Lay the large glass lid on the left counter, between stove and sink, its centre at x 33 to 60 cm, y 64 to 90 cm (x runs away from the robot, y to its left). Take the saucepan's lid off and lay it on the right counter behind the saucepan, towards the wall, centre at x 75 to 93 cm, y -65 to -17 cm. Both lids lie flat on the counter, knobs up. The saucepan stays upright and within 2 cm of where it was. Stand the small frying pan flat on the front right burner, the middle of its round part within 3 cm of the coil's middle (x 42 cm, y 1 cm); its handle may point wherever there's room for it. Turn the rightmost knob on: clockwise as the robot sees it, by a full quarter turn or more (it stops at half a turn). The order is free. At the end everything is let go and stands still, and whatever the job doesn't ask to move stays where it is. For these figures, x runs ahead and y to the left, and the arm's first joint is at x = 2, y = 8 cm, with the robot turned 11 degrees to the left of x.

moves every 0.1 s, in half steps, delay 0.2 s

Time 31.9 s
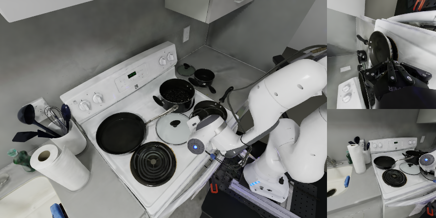C550 R561699387537560571480580443003e614567329

R491506509504506506497
R491506509504506504497
R492506507503504504497
R490504506
R490504502
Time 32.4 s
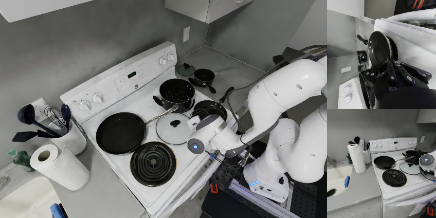C550 R562700388537560571477580445003e613567329

R491502500
R495502497
R497502496
R500502496
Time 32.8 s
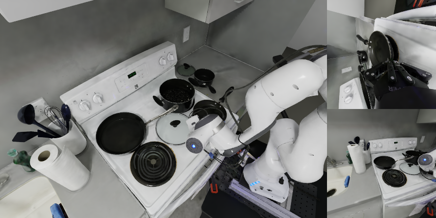C550 R560700388537559571477580445003e612568329

R500502496
R502502496
R502502496500500500530
R502502496500500500530
R502502496500500500529
